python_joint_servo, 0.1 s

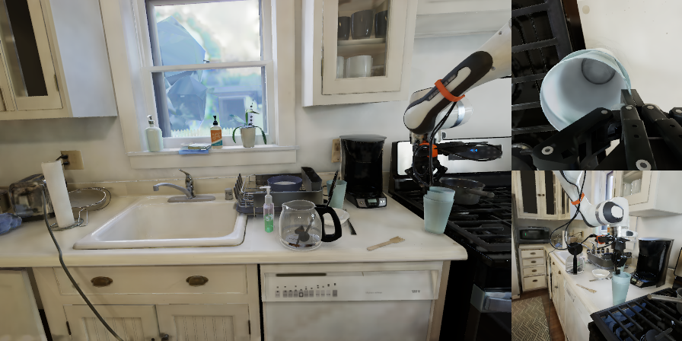R joints -25 9 0 -120 -9 127 22, 494 -258 154, -9 -8 -99, 66 74 -12, 3. Camera 49 677 453, 85 -47 -23, -49 -87 -4
arm.servo_j([-0.442, 0.153, 0.001, -2.103, -0.152, 2.220, 0.389])
arm.gripper.move(0.003)

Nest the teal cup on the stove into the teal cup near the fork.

arm.servo_j([-0.442, 0.157, 0.000, -2.131, -0.158, 2.265, 0.400])
arm.gripper.move(0.000)
